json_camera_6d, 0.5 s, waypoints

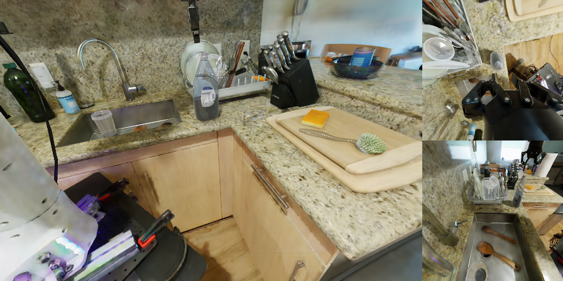R -52 -372 640, 11 84 53, 7 53 -85, 52. Camera 516, -7 -83 -55
{"arm": {"position": [-0.052, -0.372, 0.640], "rotation": [0.991, -0.132, 0.004, 0.073, 0.526, -0.847], "gripper": 0.052}}

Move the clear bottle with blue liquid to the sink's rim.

{"arm": {"position": [-0.033, -0.378, 0.646], "rotation": [0.987, -0.140, 0.085, 0.148, 0.535, -0.832], "gripper": 0.052}}
